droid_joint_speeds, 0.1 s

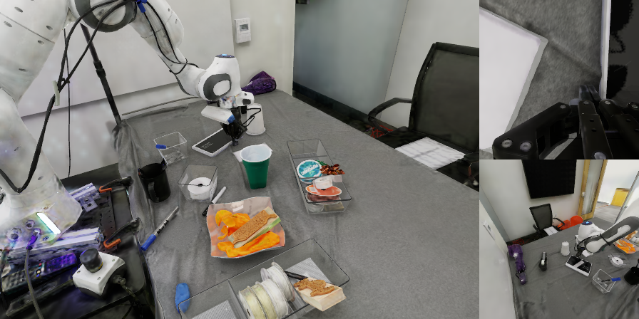R joints 10 45 5 -101 -6 148 -3, 633 168 13, 1 0 -100, -35 94 -1, 0. Camera 264 -728 588, 32 76 -56, 90 -44 -8

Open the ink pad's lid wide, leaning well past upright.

[0.14, -0.03, 0.00, -0.05, 0.00, 0.02, 0.14, 1.00]
